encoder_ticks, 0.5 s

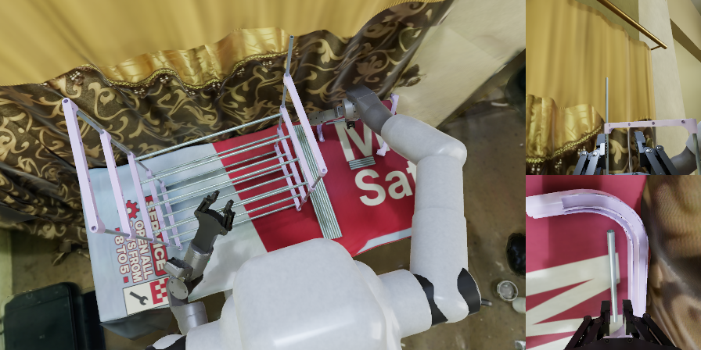R joints 69 29 -124 -42 26 18 33, 532 -370 49, 23 -18 -96, 97 -4 24, 14. L joints 41 3 -1 -120 -39 -32 -60, 272 96 462, 55 -55 63, -74 -67 7, 31. Camera 121 44 1231, 23 -6 -97, -25 -97 0
2832,2379,639,1565,2342,2256,2426,14,2519,2087,2041,681,1606,1682,1364,31

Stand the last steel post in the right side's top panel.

2773,2324,644,1685,2348,2208,2418,13,2519,2087,2041,681,1606,1682,1364,31
